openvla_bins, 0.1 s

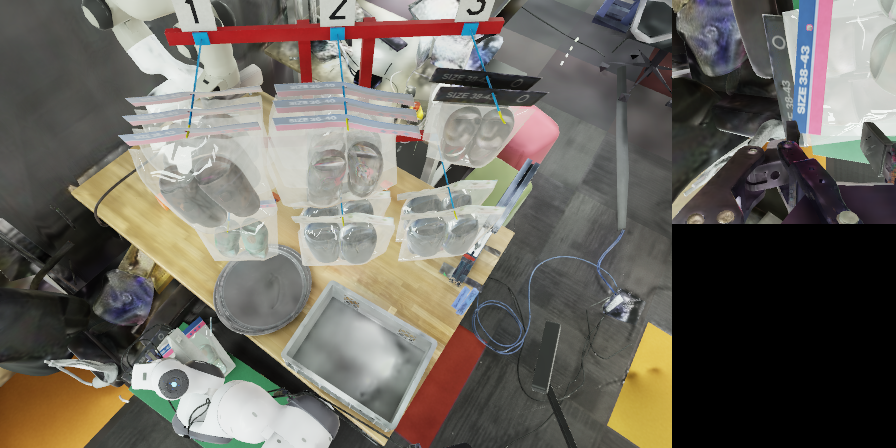R -545 441 1338, -44 14 89, 62 77 18, 50. Camera 1439, 1 -50 -86

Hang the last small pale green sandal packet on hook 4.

124 128 134 130 125 132 144
